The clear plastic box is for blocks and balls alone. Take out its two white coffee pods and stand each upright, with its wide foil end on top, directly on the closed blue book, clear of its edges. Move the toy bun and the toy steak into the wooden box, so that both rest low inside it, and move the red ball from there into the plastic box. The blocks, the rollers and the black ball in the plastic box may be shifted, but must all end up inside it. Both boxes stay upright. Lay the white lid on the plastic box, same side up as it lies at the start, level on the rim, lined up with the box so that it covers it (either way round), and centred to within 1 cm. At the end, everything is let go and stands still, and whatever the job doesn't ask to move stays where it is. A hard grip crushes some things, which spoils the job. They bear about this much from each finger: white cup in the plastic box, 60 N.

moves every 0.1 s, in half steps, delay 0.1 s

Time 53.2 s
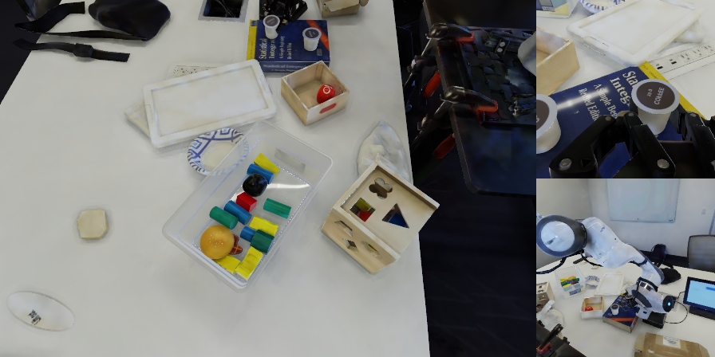C563 R500647445453552429416496554040e585526426

R502524478492500495532
R504524480492500495532
R504520486495500493525
R504490496499500494515
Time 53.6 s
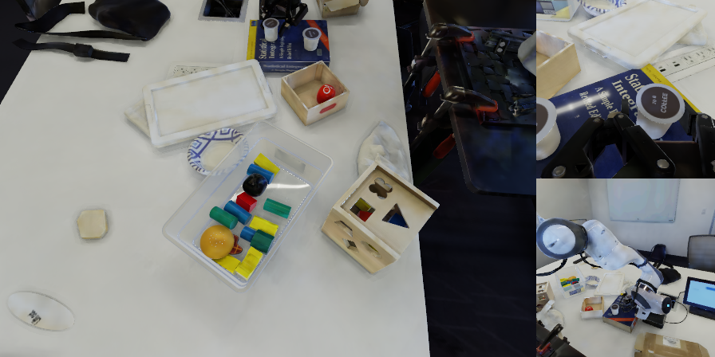C563 R501649442453550427416498553066e585528425

R505460507500502496506
R506424515
R512394517
R519390514
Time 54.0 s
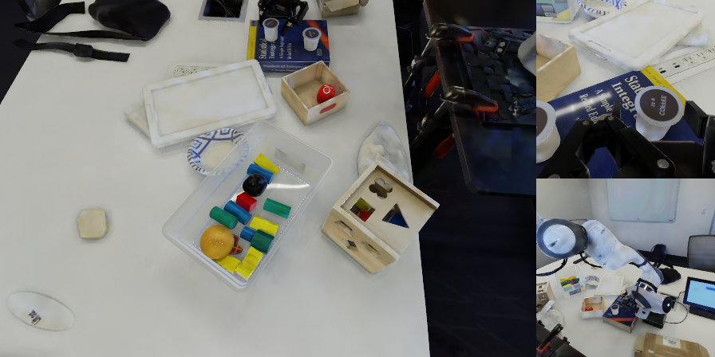C563 R499644444453550427415498553072e584526425

R525398507
R528428497
R529458489499500494500
R530478485499498492500
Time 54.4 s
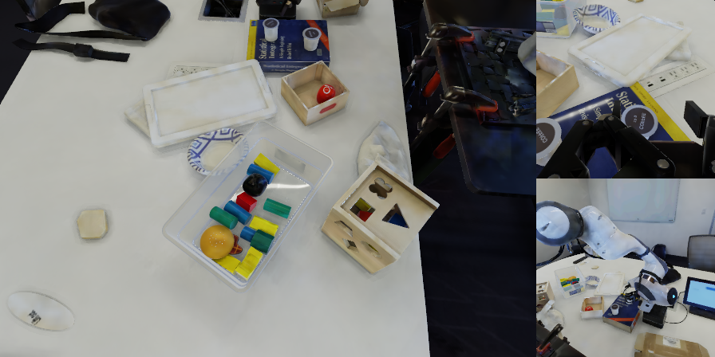C563 R499634447451550428416497554072e585519425

R528488485501498492500
R526488487501498494500
R523488489501498494500e508466499
R521488492
